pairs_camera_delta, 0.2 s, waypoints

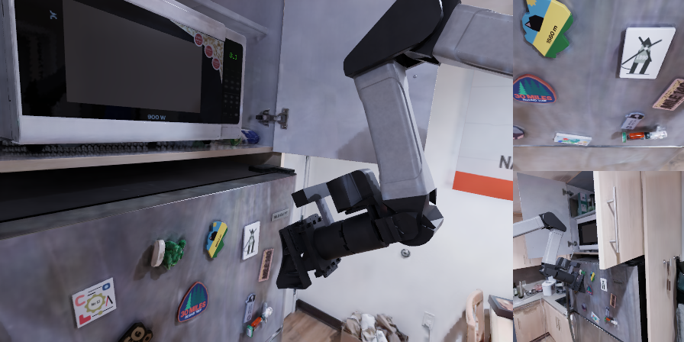R 70 200 533, -69 38 62, 63 -10 77, 74. Camera 69, 6 -98 -17

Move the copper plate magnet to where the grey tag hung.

done
